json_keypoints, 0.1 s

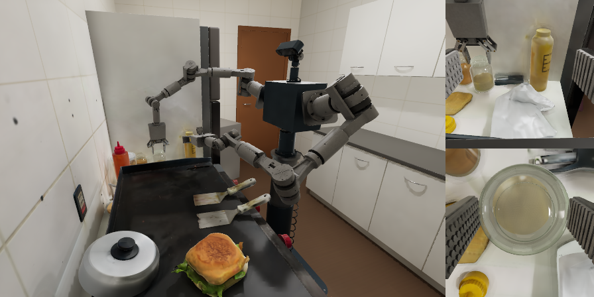R 604 -444 159, 2 -25 -97, -100 -9 0, 64. L 438 -123 333, 10 -98 -17, -100 -10 1, 79. Camera 660 927 657, -32 -88 -34, -94 34 0
{"right": {"points": [601.5, -413.7, 274.6, 645.9, -440.0, 158.4, 562.3, -447.9, 158.6]}, "left": {"points": [426.4, -5.4, 353.8, 388.5, -127.9, 333.7, 487.1, -118.3, 333.1]}}

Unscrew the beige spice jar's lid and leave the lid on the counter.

{"right": {"points": [596.3, -361.3, 316.7, 642.5, -373.4, 200.0, 568.4, -396.4, 198.8]}, "left": {"points": [426.4, -5.4, 353.9, 387.8, -128.0, 333.7, 487.9, -118.2, 333.2]}}
